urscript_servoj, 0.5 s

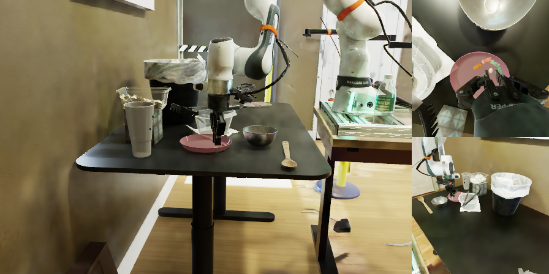R joints 14 42 17 -115 -32 153 34, 499 316 32, 5 -2 -100, -36 93 -4, 24. Camera 328 1552 388, 16 -95 -27, -99 -17 0
servoj([0.2433, 0.7333, 0.2943, -2.0032, -0.5567, 2.6750, 0.5949])
rq_move(185)

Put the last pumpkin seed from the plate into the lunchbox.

servoj([0.2568, 0.7715, 0.2726, -1.9951, -0.5522, 2.7153, 0.6370])
